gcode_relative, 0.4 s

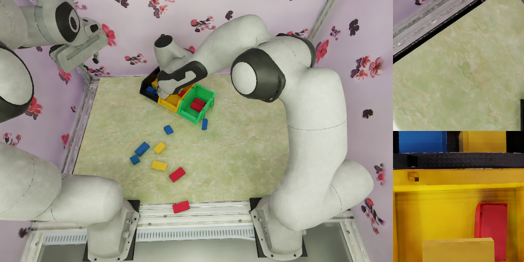R 565 87 105, 11 -7 -99, 81 -57 13, 31. L 499 390 313, -1 0 -100, 83 -55 -1, 37. Camera -115 1 851, 51 -1 -86, -2 -100 0

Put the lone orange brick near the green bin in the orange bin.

T1 G91 G1 X-0.6 Y0.2 Z-21.0 A-0.1 B0.1 C0.1 S11.7
T2 G91 G1 X0.0 Y0.0 Z0.0 A0.0 B0.0 C0.0 S37.9
